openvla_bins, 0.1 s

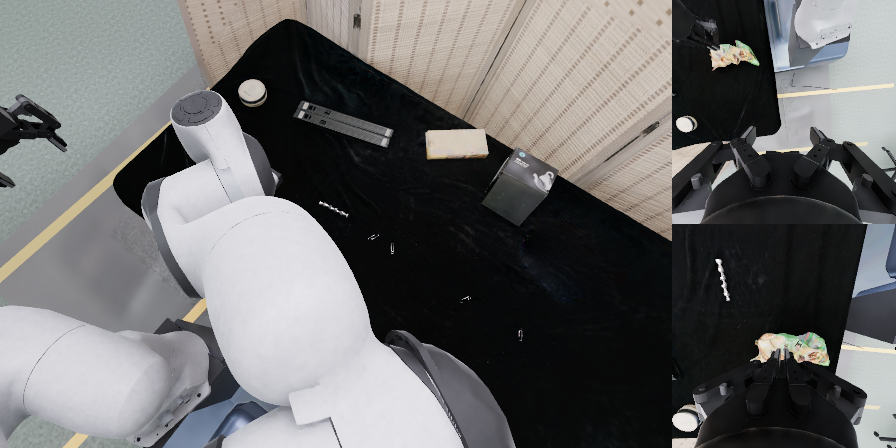R -187 -40 784, -1 35 94, -57 77 -29, 7. L -485 -97 580, 0 36 93, -70 66 -26, 85. Camera 821, 0 -36 -93

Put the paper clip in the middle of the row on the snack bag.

128 128 128 128 128 128 0 128 128 128 128 128 128 255
